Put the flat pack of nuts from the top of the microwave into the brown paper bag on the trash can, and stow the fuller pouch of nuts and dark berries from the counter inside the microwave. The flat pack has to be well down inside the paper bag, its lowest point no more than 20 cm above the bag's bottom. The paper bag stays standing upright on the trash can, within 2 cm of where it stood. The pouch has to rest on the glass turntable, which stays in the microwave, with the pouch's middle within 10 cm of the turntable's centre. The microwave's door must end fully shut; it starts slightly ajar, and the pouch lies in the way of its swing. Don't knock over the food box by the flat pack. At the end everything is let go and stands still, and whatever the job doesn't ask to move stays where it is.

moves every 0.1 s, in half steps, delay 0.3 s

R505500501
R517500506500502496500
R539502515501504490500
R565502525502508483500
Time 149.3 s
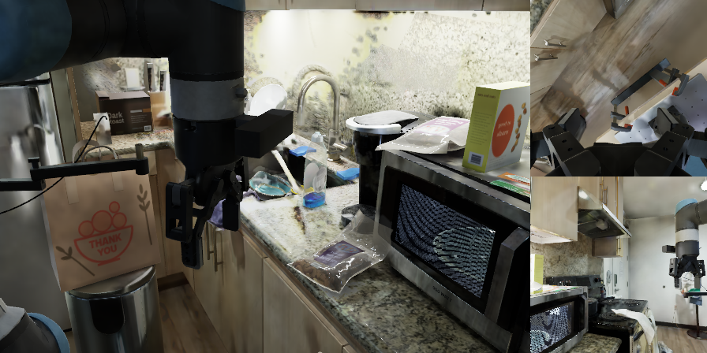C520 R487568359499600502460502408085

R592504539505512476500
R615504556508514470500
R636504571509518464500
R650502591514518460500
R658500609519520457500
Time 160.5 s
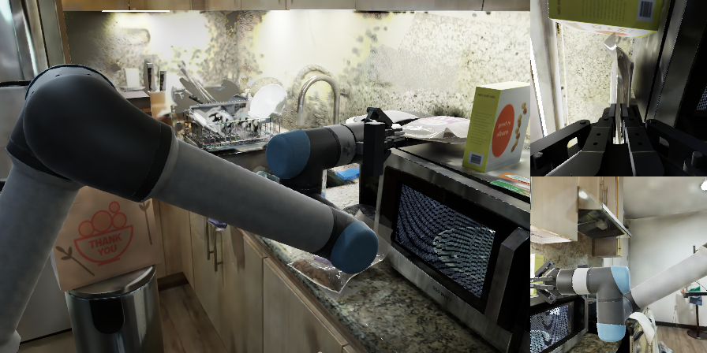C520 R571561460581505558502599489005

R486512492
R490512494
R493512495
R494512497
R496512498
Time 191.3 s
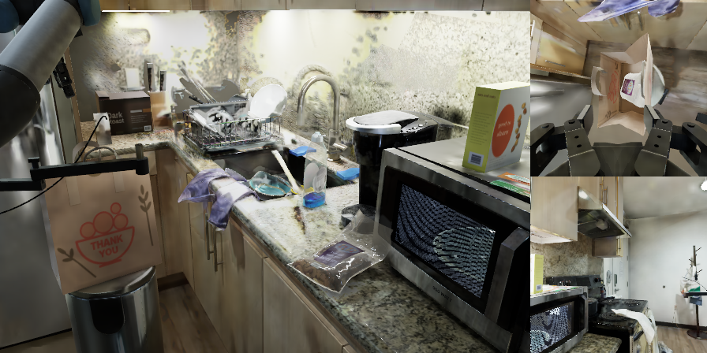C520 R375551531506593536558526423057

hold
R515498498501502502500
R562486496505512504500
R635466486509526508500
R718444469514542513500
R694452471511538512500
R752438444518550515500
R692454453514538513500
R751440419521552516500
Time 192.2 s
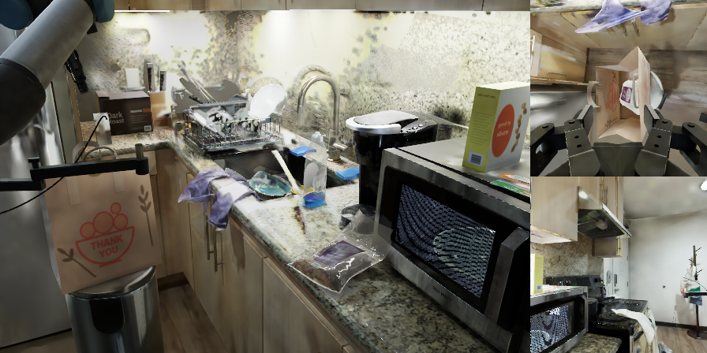C520 R389547530507592539549531419057

R694456432516540512500
R753442390522556515500
R695458410518544511500
R748448361524558514500
R689462388518544511500
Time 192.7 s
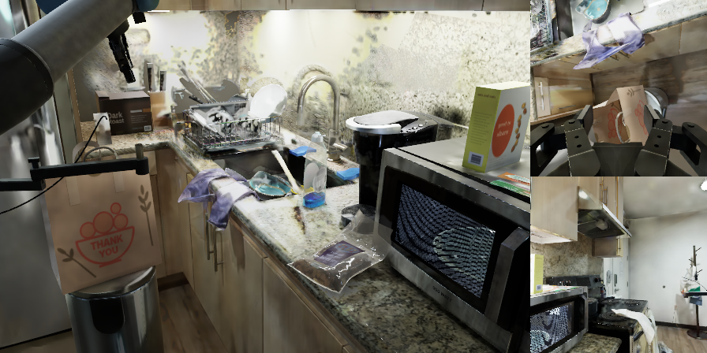C520 R423538522510589545527541413057

R730454339525558511500
R672466370519544510500
R702462323527556510500
R650474360520544507500
R670472318525554507500
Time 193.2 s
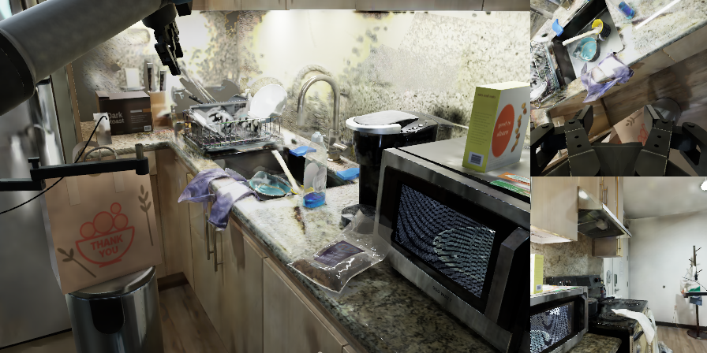C520 R456531504518584551501552414057

R673476289529560506500
R637482326524550505500
R630486309525552504500
R611492316524550502500
R593498329523546503500
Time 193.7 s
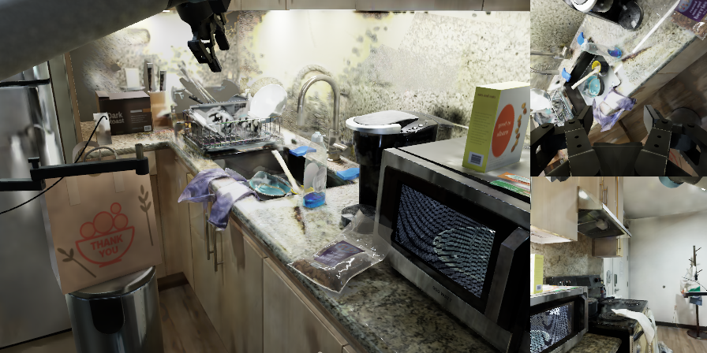C520 R483525478529578555476562425057

R570500362519538501500
R545504407513526502500
R525504444507514500500
R513506471503508501500
R506506487
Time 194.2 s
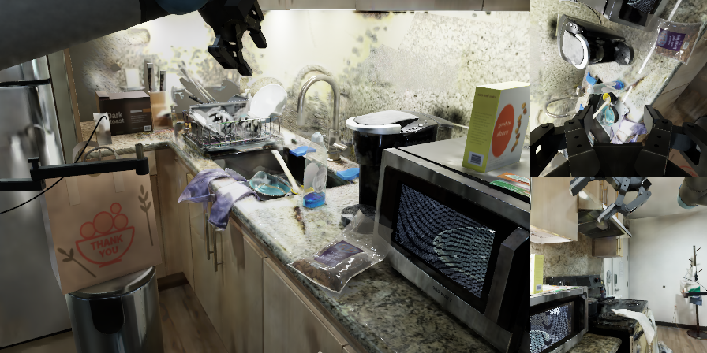C520 R499523452542572555459569441057

R501506495
R501506497
R500506500
R500504500
hold
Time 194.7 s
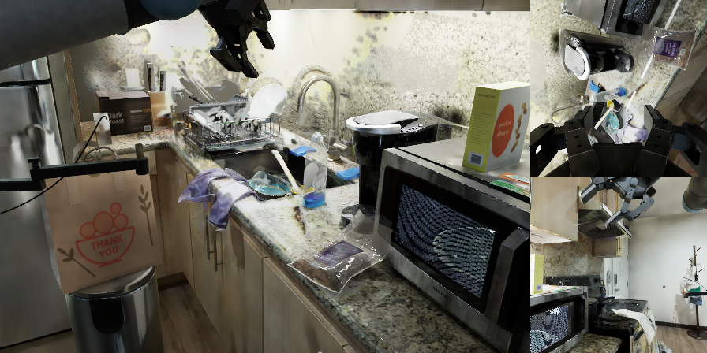C520 R502523447544571555456571445057

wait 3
R505506504
R518524508502502499500
R537550516502504499500
R560586523502510499500
R580622530501514497500
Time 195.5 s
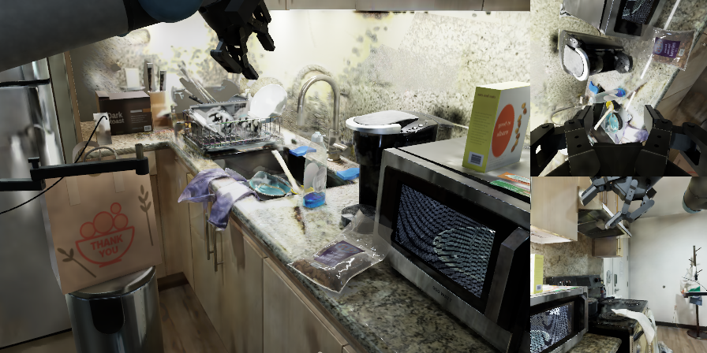C520 R502524447545571555455571445057

R595658533501518497500
R601688534501522497500
R599714531501524497500
R593732525502526496500
R579744517502526496500
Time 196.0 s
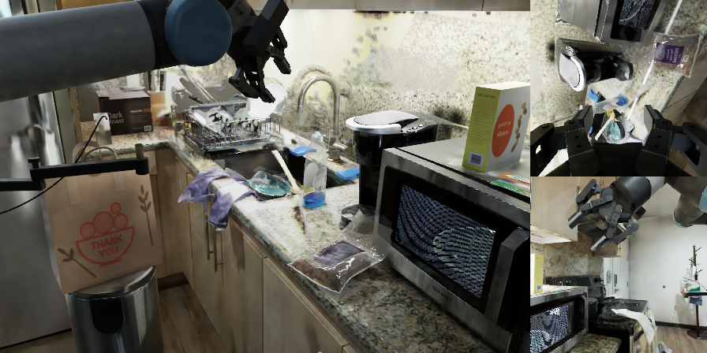C520 R511537450548570553453572448057

R563748505504528495500
R545744495504528495500
R528732484504526495500
R511714475504526495500
R497690471505522497500
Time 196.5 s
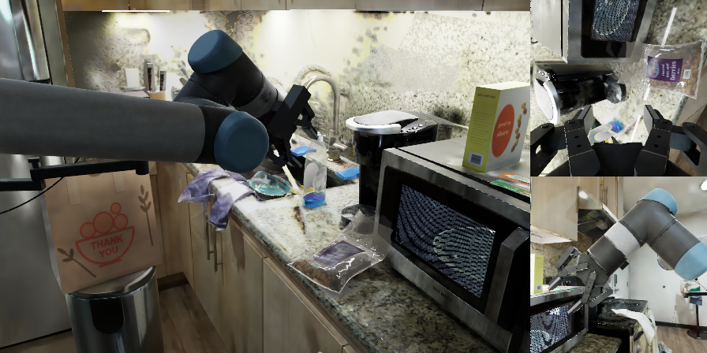C520 R525571454557568547448573456057

R489660469505520497500
R486628471505516497500
R487594477503512498500
R491562484502508499500
R493538492
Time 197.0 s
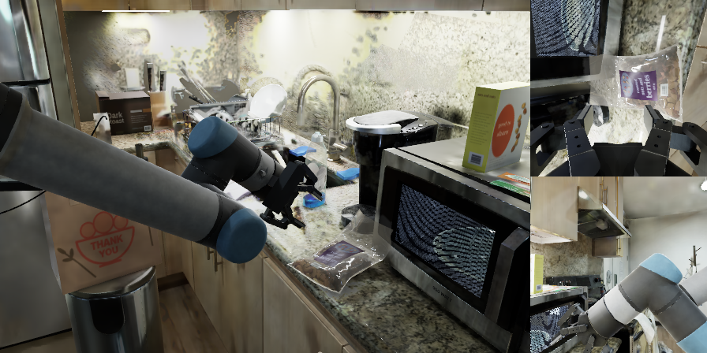C520 R527601450564565541445576464057

R495522496
R497512499
R498508501
R500506500
R500504500
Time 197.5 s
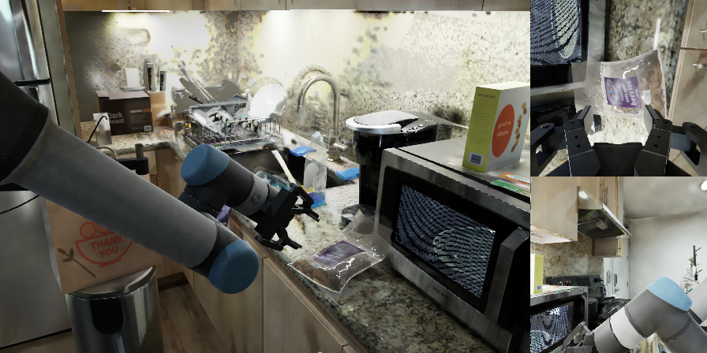C520 R526610448566564539444577468057

hold
hold
hold
hold
R502510499500498500500
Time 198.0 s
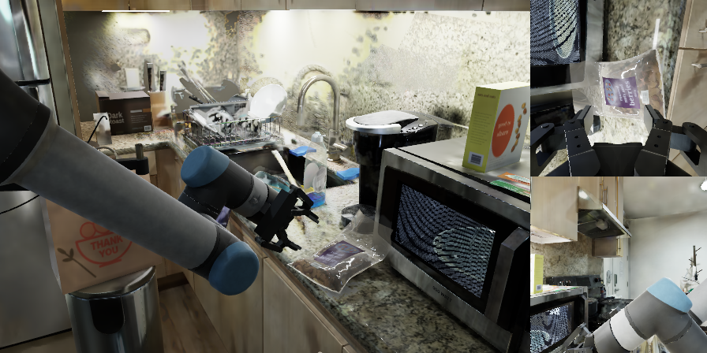C520 R525611448566564538444576468057

R504536495502492499500
R504570486505484497500
R500604477508476493500
R492628466510470490500
R479634456511466487500
R467626452510466485500
R460606454510468485500
R462578462508476486500
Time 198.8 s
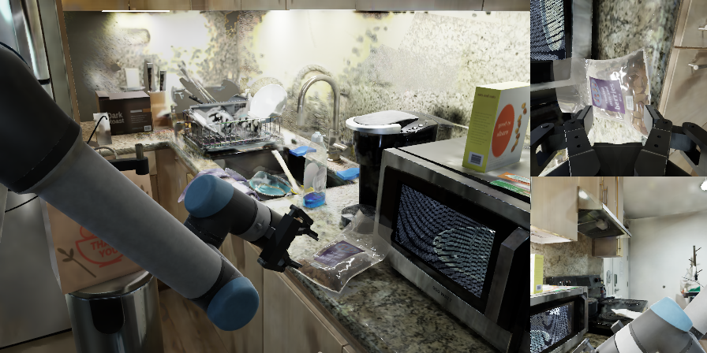C520 R525623446564562546449578465057

R473548474506484490500
R484526484503490494500
R492512491501494497500
R497504495
hold
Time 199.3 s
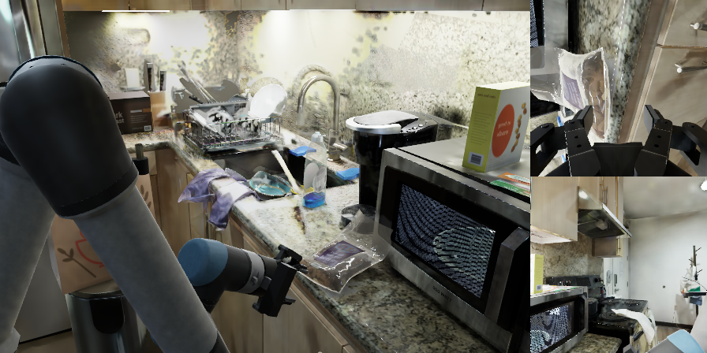C520 R520638440560555558460583462057

hold
hold
hold
hold
hold
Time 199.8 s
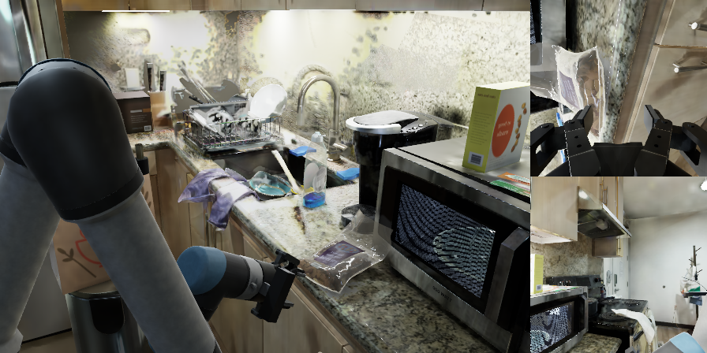C520 R520639439559555559461584461057

R509500508500500500528
R517500518498500501528
R527500526497500502528
R531500533496500505528
R534502536496500505515
R534502536496500505500
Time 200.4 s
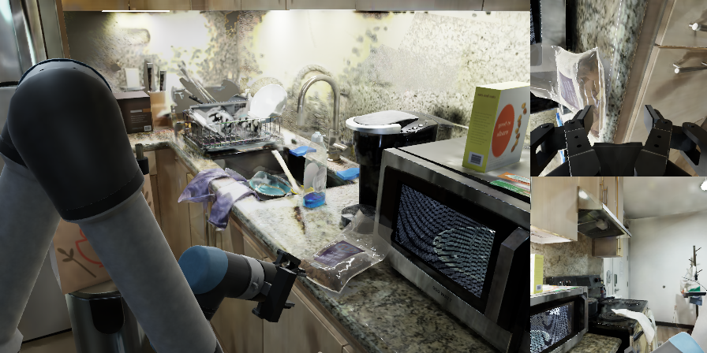C520 R521639440559555559461583461064

R531502533496500505500
R531506533
R531508533496500505500
R533512534
R534512536496500505500
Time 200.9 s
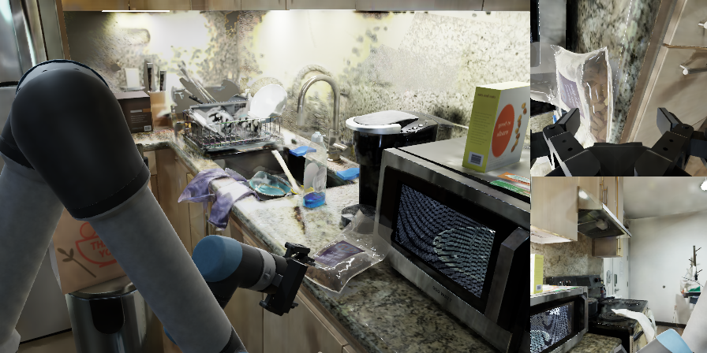C520 R525639444558558558459582459085

R535514537
R535514537496500505500
R528512532
R520508523
R512506516
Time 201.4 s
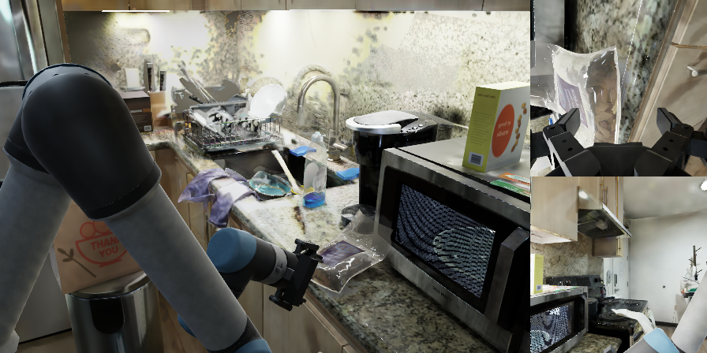C520 R530640449556560557457580458085

R506504510500500500484
R504504507500500500484
R503502505500500500484
R502502503
hold
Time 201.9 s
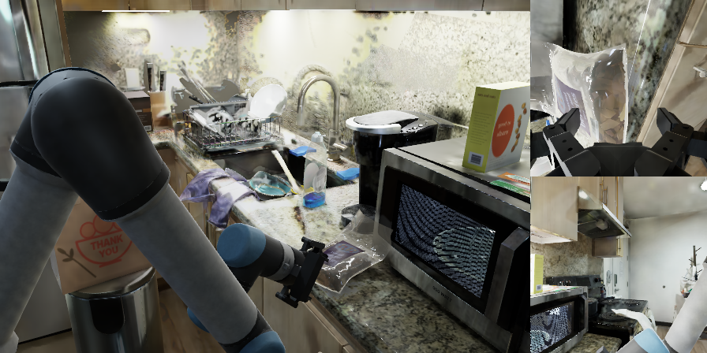C520 R533641452556562556456579457085

hold
hold
hold
hold
hold
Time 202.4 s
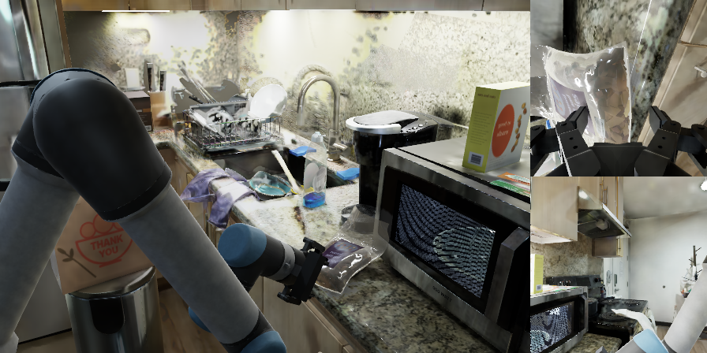C520 R533641452556562556456579457069

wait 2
R492500493
R485500486
R479500480
R482500481
R481498479
R481498479
R481498479
R481498479
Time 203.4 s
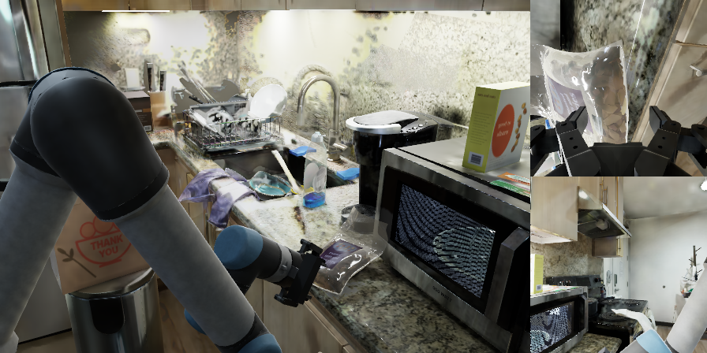C520 R531642451556562556456579457069

R485496481
R488488486511500491500
R488480491523502484500
R490472494533502476500
R489468497540504472500
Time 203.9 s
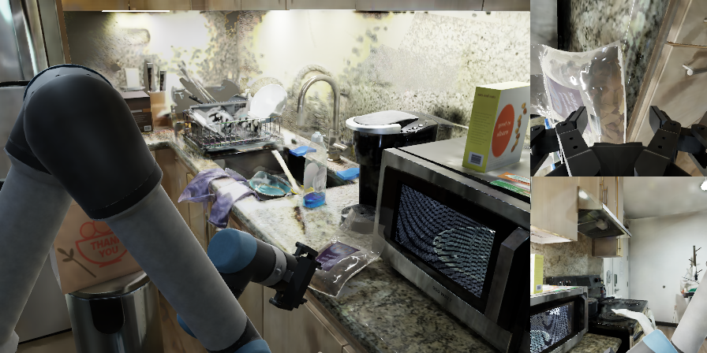C520 R529642448556562556456579457069

R489466497543504470500
R487464498545506469500
R489472497534504475500
R492480498523502484500
R494490497513502490500
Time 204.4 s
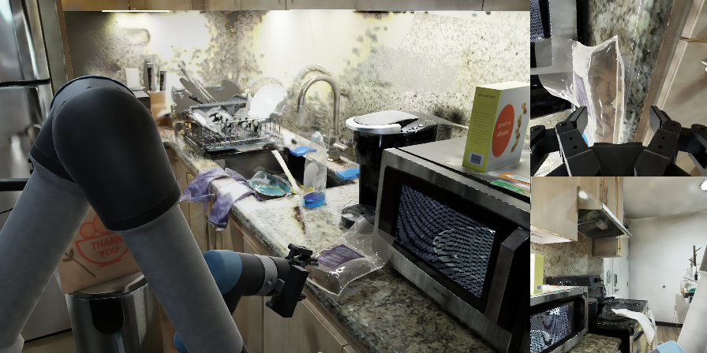C520 R528638448563545564465589471069

R498494497507500496500
R498498497
hold
hold
hold
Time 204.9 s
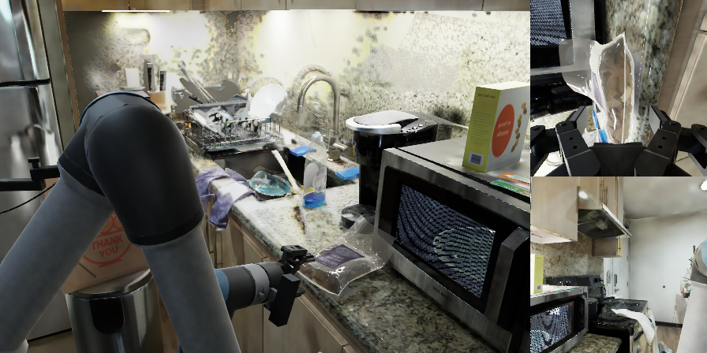C520 R526635448567532568473595482069

hold
hold
hold
R513500506499502498489
R523500512501504497489
R532502516500506496489
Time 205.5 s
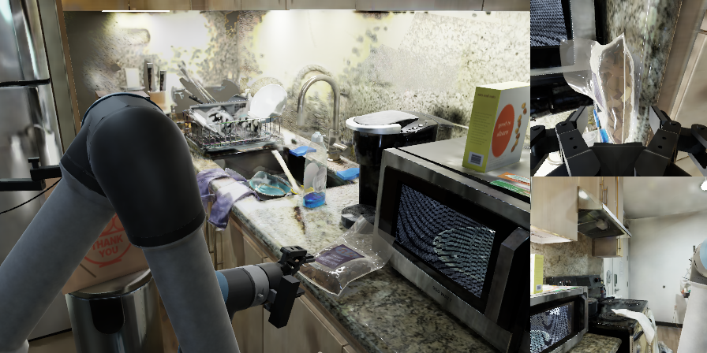C520 R526635447567531568473595483069

R537502520501506495490
R538502526501504497500
R538502529
R536502530
R526500524
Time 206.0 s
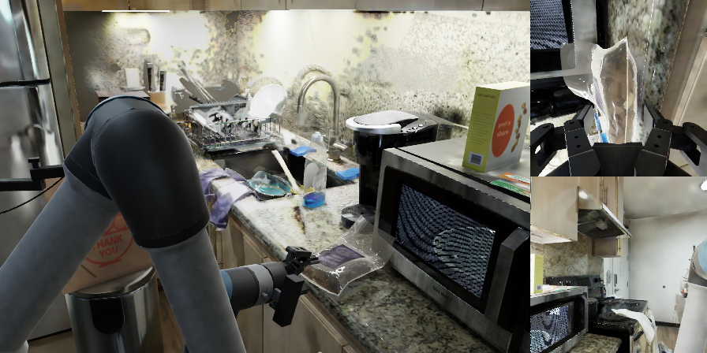C520 R530636449568530566474595484057

R519498517
R511496512501500497460
R507496508501500497460
R503496505501500497460
R502496503
